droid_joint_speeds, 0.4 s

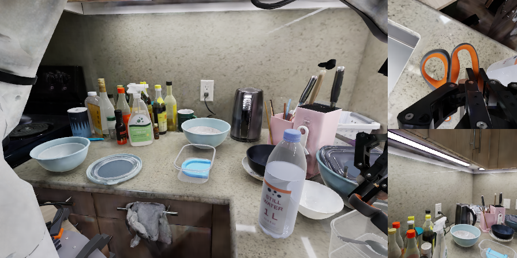R joints -28 32 -30 -88 13 83 -25, 337 -419 196, -30 42 -85, 60 78 18, 9. Camera -10 -354 400, 76 54 -36, 58 -81 0

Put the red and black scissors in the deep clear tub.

[-0.04, 0.22, 0.07, 0.10, 0.08, 0.15, -0.03, 1.00]
